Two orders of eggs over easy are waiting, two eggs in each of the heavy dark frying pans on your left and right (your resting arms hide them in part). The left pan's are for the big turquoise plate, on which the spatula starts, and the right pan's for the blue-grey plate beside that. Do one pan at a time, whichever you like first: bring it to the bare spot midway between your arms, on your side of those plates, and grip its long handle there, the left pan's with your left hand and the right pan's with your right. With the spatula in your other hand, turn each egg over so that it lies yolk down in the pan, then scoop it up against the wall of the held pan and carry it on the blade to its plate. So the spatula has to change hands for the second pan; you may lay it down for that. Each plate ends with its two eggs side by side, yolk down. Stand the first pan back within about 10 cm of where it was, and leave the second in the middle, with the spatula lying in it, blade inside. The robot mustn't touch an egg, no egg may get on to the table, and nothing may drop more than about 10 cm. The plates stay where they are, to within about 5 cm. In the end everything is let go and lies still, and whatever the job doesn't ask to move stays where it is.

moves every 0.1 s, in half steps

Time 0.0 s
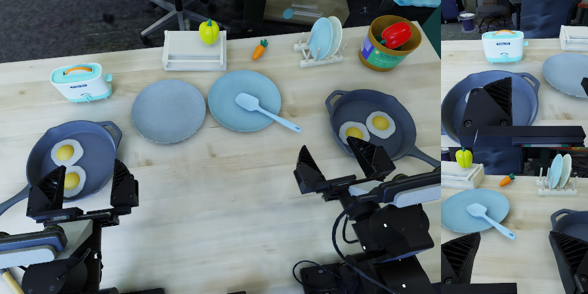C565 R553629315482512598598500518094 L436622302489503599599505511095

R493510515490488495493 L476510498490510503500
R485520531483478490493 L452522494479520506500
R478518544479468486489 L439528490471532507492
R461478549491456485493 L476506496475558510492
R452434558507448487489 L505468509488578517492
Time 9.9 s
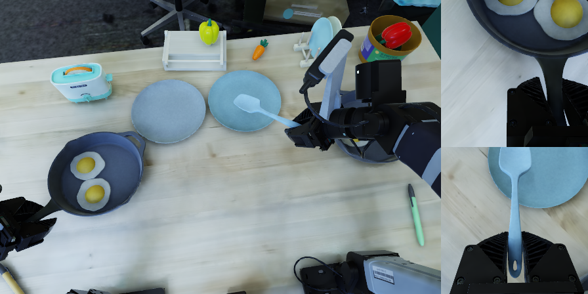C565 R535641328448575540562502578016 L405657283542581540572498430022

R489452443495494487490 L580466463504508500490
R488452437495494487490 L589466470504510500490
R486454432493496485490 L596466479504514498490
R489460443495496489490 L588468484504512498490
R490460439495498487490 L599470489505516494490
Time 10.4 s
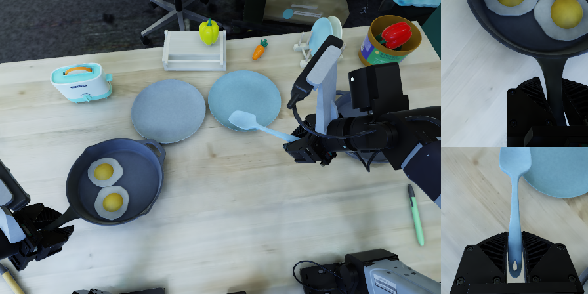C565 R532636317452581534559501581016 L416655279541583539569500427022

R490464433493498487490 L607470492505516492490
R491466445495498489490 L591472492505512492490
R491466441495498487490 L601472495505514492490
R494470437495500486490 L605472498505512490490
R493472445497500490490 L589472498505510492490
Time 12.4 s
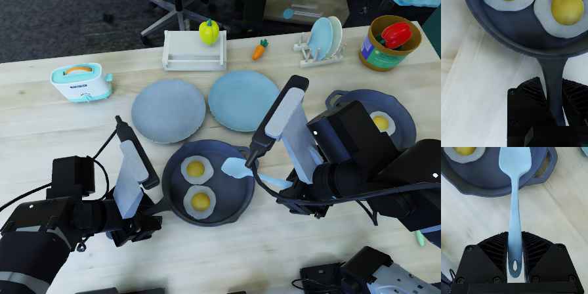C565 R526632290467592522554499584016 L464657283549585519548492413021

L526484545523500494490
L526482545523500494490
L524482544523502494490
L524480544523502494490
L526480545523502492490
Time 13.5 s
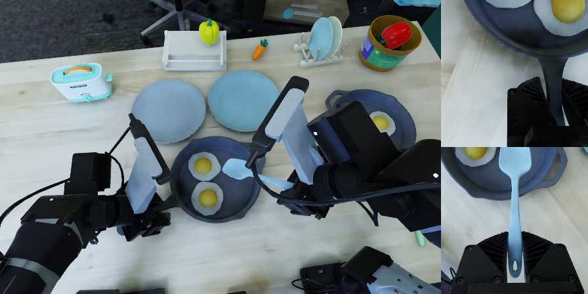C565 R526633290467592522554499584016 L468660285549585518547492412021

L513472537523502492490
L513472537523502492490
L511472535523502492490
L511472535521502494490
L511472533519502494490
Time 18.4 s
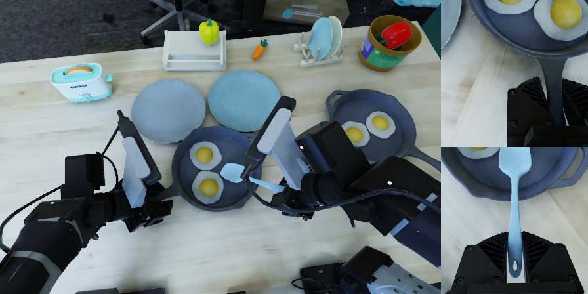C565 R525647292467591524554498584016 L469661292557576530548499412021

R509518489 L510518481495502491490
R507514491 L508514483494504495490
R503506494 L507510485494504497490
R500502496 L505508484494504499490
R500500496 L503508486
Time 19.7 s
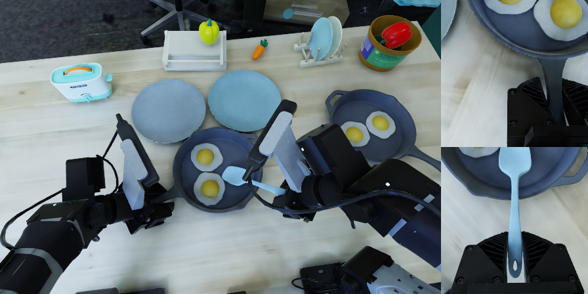C565 R526649291466592522554499584016 L470662291560575529547496412021

L501504490
L499504492
L497504494
L497504494
L497504494
L497504494
L497504494
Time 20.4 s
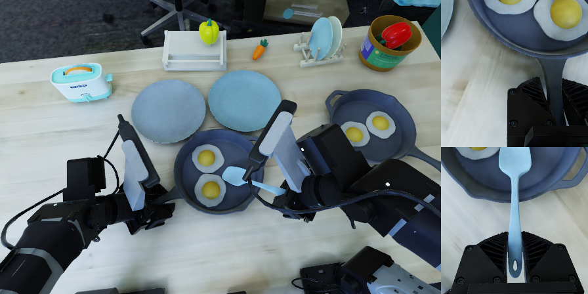C565 R526649291467592522554499584016 L470662291560575528546496411021

L496504496
L496504498
L496504498
L496504498
L496504498
L496504498
L498504498
L498504498
L498504498
L498502498
R500502504 L498502498
R501502508 L498502498
R501502512 L498502498
R499504516502502502490
R490502517
R482502518
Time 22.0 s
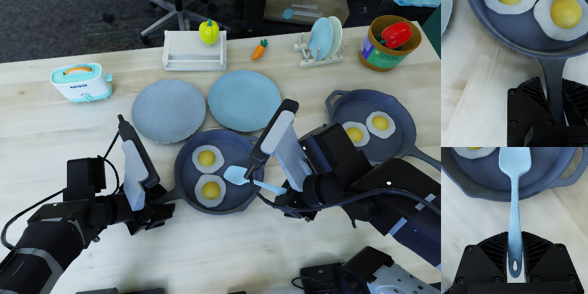C565 R527649291467592522555499584016 L470662291560575528546496412021

R476500520
R472498521
R470496521
R468494523
R474494522
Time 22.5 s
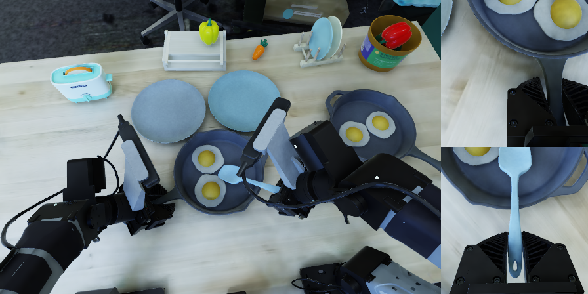C565 R524650292467592521553500585016 L470662291560575528547496412021

R476492524
R476492526
R477492526
R475492528506504501490
R473492530506504501490
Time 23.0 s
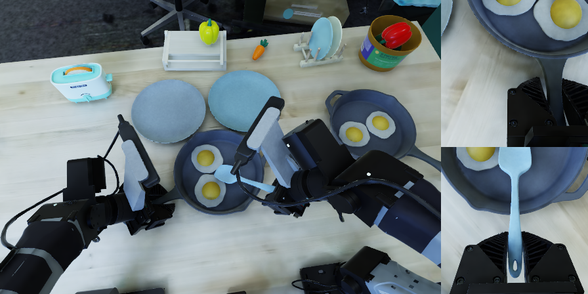C565 R522650293467592520553501585016 L470662291560575528547496412021

R475492530506504501490
R479492528506504501490
R483492527508504501490
R486492525508504501490
R486492525508504501490
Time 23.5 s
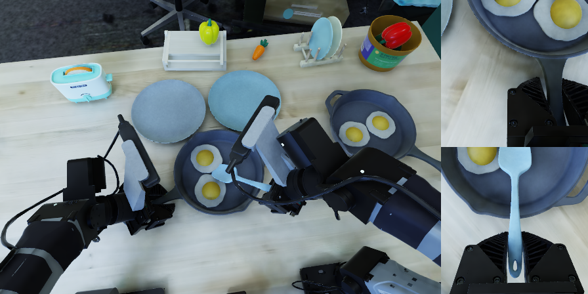C565 R520650293467592519553501585016 L470662291560575528547496412021

R488492525508504503490
R488492523506504503490
R490490519506504503490
R493492513
R495494508
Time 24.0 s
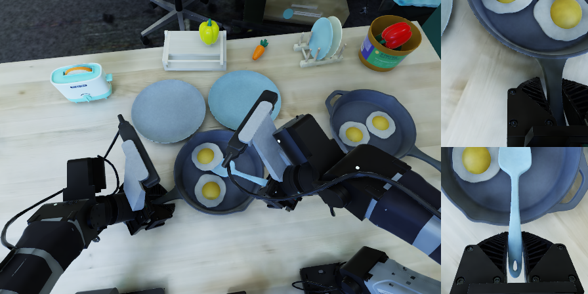C565 R519649296467592522555499584016 L470662291560575528547496412021

hold
hold
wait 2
R491506505502500502490
R481514510
R472518518504500504490
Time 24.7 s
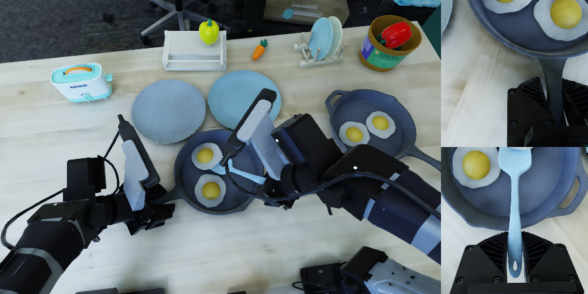C565 R517649297466591524555499584016 L470662291560575528547496412021

R468522519503500506490
R468520521505500509490
R468520521505500509490
R468524519505500509490
R470528517503500508490
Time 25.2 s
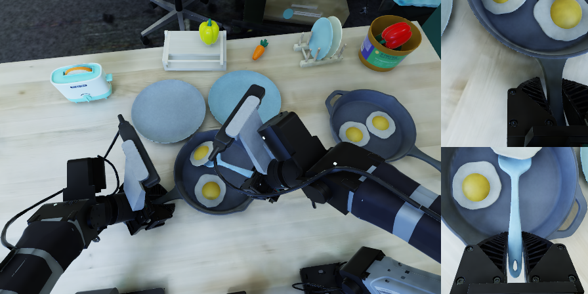C565 R510651302461588527555498584016 L470662291560575528547496412021

R481532508507500513490
R492534501510500517490
R501526494516500526490
R503508494519498532490
R505496490519498534490
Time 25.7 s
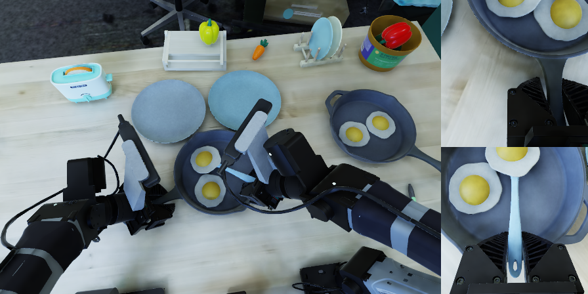C565 R511657302454582534556497583016 L470662291560575528547496412021

R507486495519498534490
R522476484516496526490
R539472471508494517490
R554472461505492509490
R565490446498490502490
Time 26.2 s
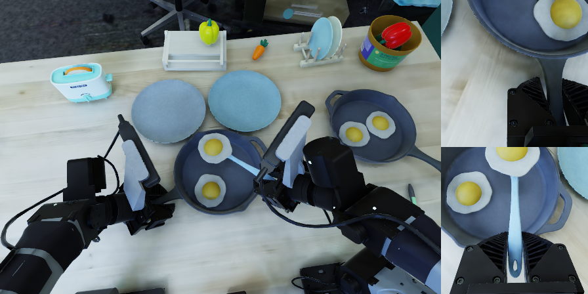C565 R517648302445570546560495580016 L470662291560575528547496412021

R571508428487488493490
R572516418479486486490
R547524428479484488490
R541502431477482484490
R540480435476484480490
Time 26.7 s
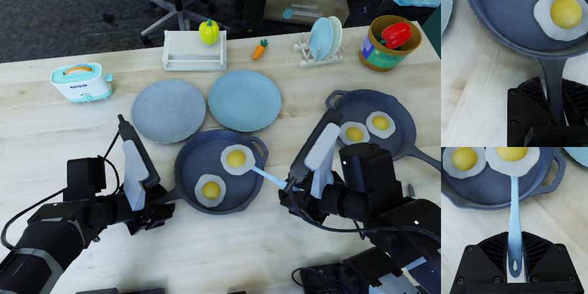C565 R530647295451577541560496580016 L470662291560575528547496412021

R550462436474486476490
R556466433471488471490
R544494438472490475490
R529518442474490481490
R519528452479492488490
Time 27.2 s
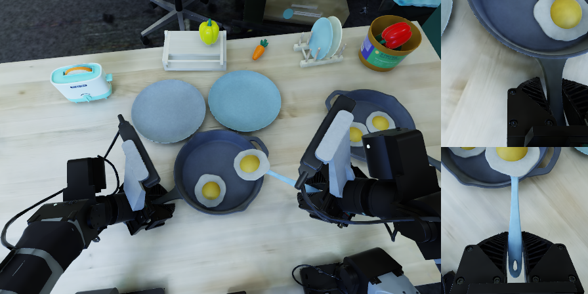C565 R536639290459585533557495582016 L470662291560575528547496412021

R511520463485494493490
R508514475490494497490
R506510478492494497490
R504508482494496499490
R499506486494496501490
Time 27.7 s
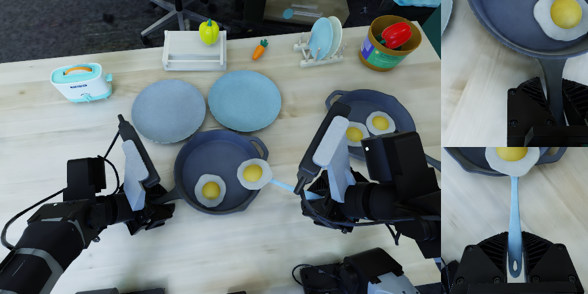C565 R538641287461587529555497584016 L470662291560575528547496412021

R497504492
R496502496
R494500497
R494500497
R496500500
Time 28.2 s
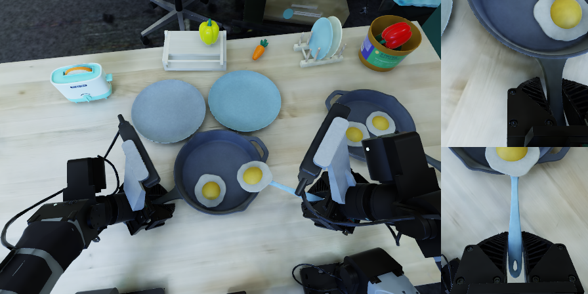C565 R538641286460587527554498584016 L470662291560575528547496412021

hold
hold
hold
hold
R498492504497502494490
R493482505493502487490
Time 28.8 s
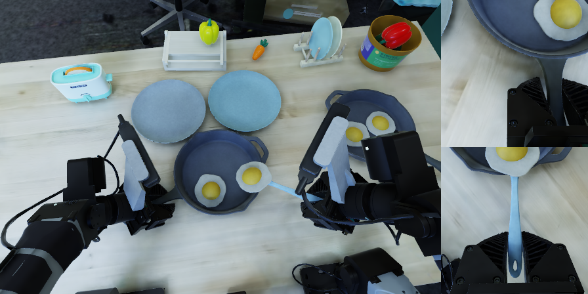C565 R537641286460588526553500585016 L470662291560575528547496412021

R493472509490504481490
R497466514492506477490
R505470514490512473490
R509476511489512471490
R509474509489512471490
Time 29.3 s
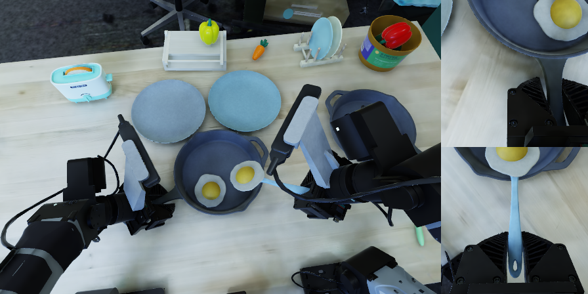C565 R533635288469594517551501586016 L470662291560575528547496412021

R509476509489512471490
R509476507489512471490
R507476507489510469490
R507478507489510469490
R507478507489510469490
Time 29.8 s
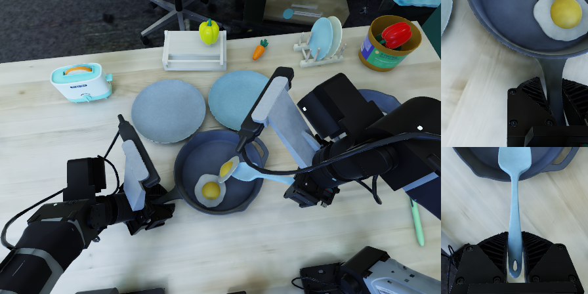C565 R530630291481598509551502586016 L470662291560575528547496412021

R514484503492510473490
R516490501496508480490
R514494503501508486490
R505494507505506492490
R497500512508506499490
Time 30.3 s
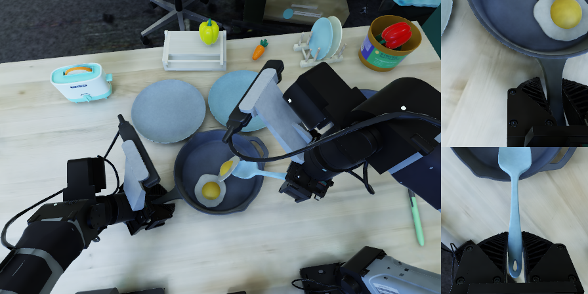C565 R529629291485599507553502585016 L470662291560575528547496412021

R492504517510506503490
R486510521513506507490
R484514521515504509490
R487516515513504509490
R487510515515504511490
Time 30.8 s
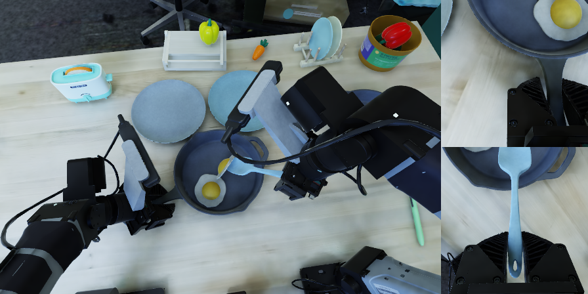C565 R527631294482598511553501585016 L470662291560575528547496412021

R484508517515504511490
R484508517513504511490
R484508517513506511490
R489504513511506509490
R493500509509506507490
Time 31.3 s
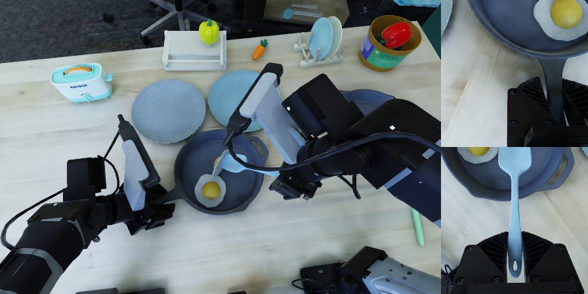C565 R524633295476596515553500585016 L470662291560575528547496412021

R497496508508506505490
R499498506506506503490
R500498504506504503490
R502500504506504501490
R502498504506504501490
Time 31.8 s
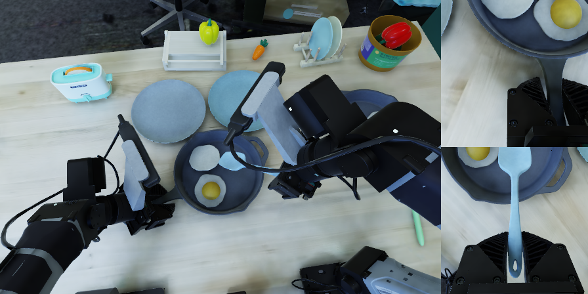C565 R524633296474595517554500584016 L470662291560575528547496412021

R502500504
R502500504
R504502502
R504502502
hold
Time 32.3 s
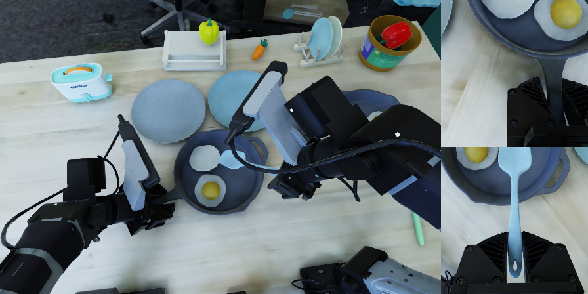C565 R524633296474595518555499584016 L470662291560575528547496412021

hold
hold
hold
hold
hold
R503524484503502506490
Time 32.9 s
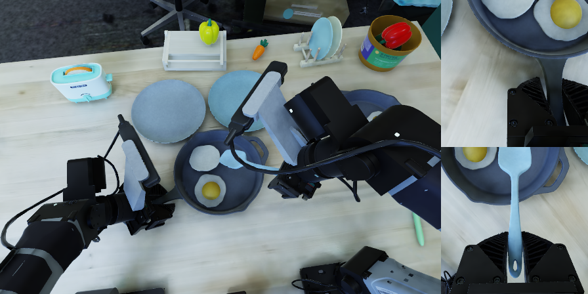C565 R524633296475595519555498583016 L470662291560575528547496412021

R509548469507504511490
R510558461507504513490
R500552478507504513490
R488546499509506513490
R483548510507504511490
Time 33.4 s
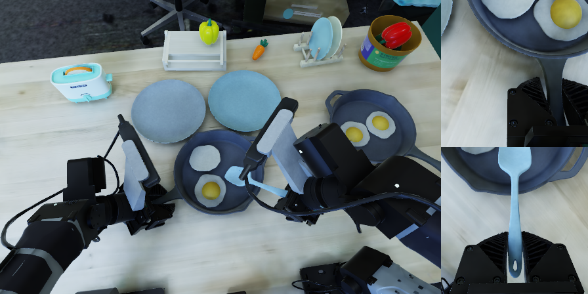C565 R527646288472593522557498582016 L470662291560575528547496412021

R483548512505502509490
R474526524505502509490
R465508529505502509490
R463500529501502506490
R461500531
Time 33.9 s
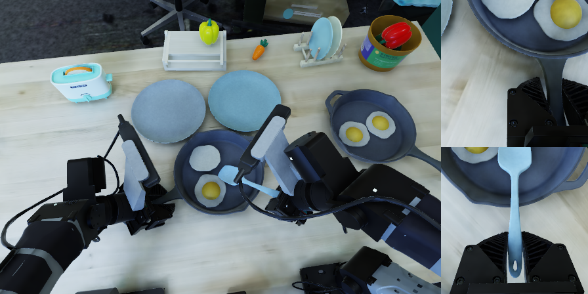C565 R524652291469592524557498582017 L470662291560575528547496412021

R463496531
R467490529
R471488527
R478488522
R478488522504502504490
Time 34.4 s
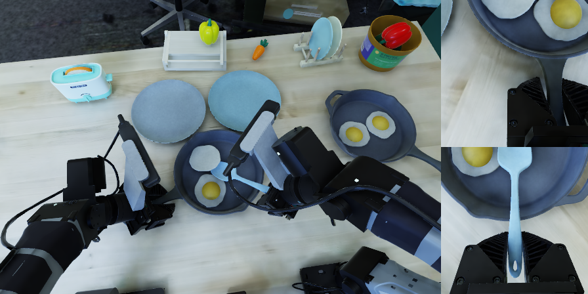C565 R520652293468592523557499582016 L470662291560575528547496412021

R476486524
R474486526
R473486528
R477486526
R482486522
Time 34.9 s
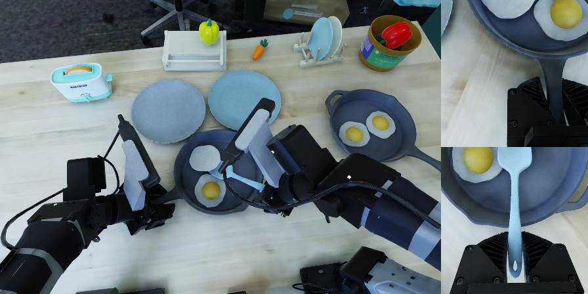C565 R518653294468592523557499582016 L470662291560575528547496412021

R484486521
R484486519
R484486519
R487486515
R491490511
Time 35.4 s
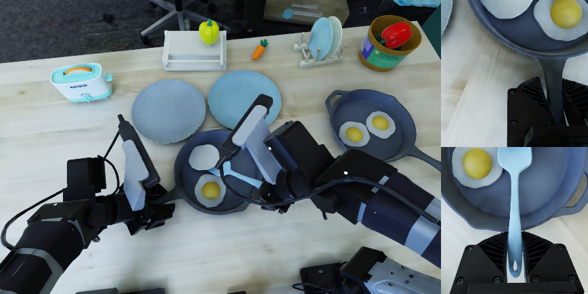C565 R517652296468592524557499582016 L470662291560575528547496412021

R495492508
R495496506
R498498504
R498498504
R498498504
R498498504
R498498504
hold
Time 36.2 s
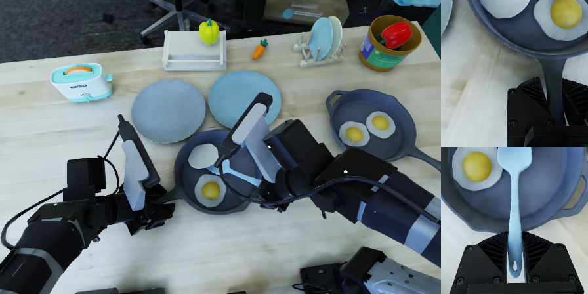C565 R516651297467591524557499582016 L470662291560575528547496412021

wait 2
R502502498
R504502496
R504502496
R498506500496500496490
R494510503495500491490
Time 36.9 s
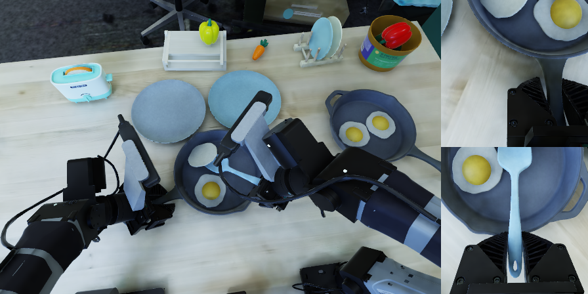C565 R515651298467591525558499582016 L470662291560575528547496412021

R489510507495500491490
R489510505497500492490
R487508505
R485506507
R483506510500500500490
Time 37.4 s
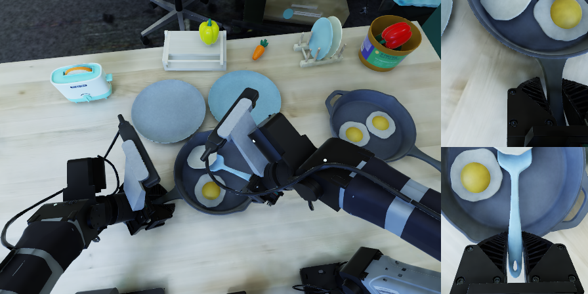C565 R512652300470593523557498582016 L470662291560575528547496412021

R483508512
R481508512502500502490
R479508512
R479506512
R479506512502500502490
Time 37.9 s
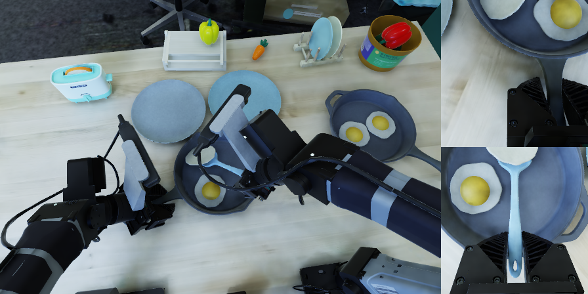C565 R508653303469592524557498582016 L470662291560575528547496412021

R487512507505500509490
R496518500509500513490
R503520494514500519490
R505514494516500524490
R502506496518500528490
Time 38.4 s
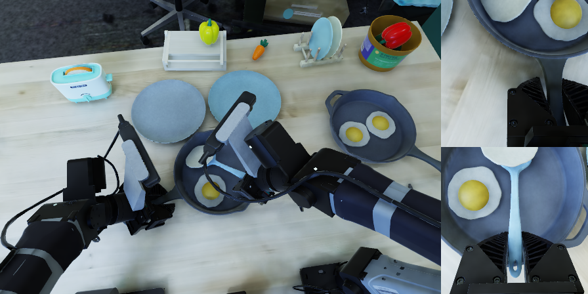C565 R508656303464589529557496582016 L470662291560575528547496412021

R498498496517498530490
R498490496519498532490
R499484492521496532490
R499478490521496534490
R501476488521494534490
